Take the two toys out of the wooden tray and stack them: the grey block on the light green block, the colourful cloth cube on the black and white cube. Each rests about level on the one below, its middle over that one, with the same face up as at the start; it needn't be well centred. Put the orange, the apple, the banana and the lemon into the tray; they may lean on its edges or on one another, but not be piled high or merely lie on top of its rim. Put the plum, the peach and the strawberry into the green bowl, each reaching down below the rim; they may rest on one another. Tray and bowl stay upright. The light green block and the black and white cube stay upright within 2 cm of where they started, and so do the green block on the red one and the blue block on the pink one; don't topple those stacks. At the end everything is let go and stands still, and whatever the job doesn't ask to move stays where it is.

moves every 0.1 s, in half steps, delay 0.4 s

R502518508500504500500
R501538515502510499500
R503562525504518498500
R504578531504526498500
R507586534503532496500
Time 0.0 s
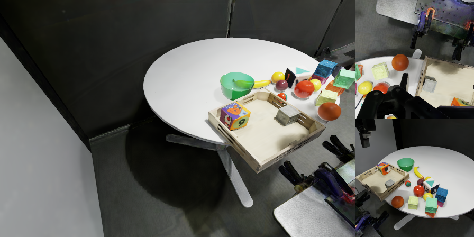C545 R634545353499598482424487437089e653462248

R508588536505536496500
R507588537505540496500
R507588537505542497500
R506588535505546497500
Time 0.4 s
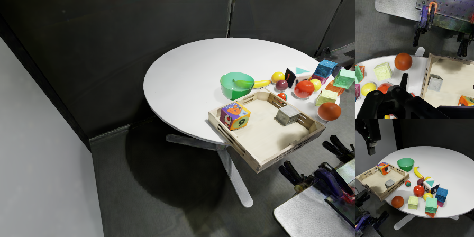C545 R634553357498599484419489442089e651461251

R506588535505548497500
R505588533505548497500
R504588531505548497500
R503590530507550497500
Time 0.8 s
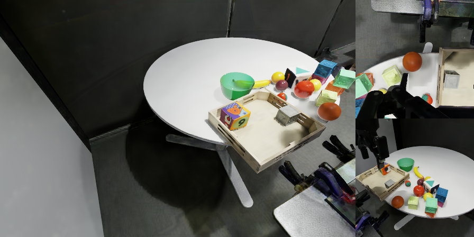C545 R635566362498599487410493457089e648458258

R503590530507550497500
R504592527505548497500
R503592525505546497500
R502592523505544496500
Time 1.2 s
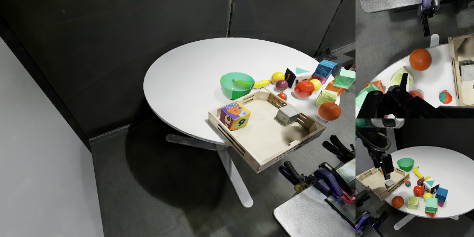C545 R635580367498600492402496481089e645457267

R503592521505542496500
R501568515503532496500
R501562511502526499500
R501554511502522499500
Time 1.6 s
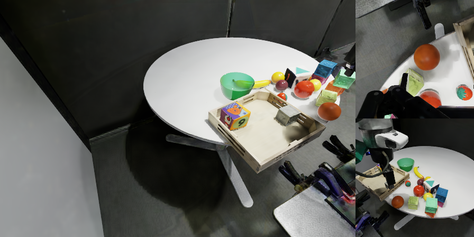C545 R636593370498600496400498503089e641456278

R501550511504520498500
R499544507502518499500
R498538505502516499500
R497532504502512499500
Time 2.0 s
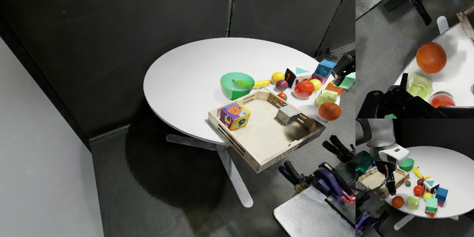C545 R636602372499600498401499515089e638457287

R497528504502510499500
R495526504502510499500
R495524503501510502500
R495524503501510502500
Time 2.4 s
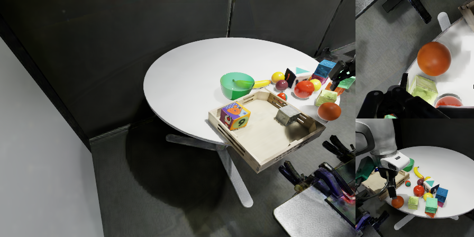C545 R637608373500600499403500523089e636458294

R496520502501508502500
R496516502
R496510502
R496506502
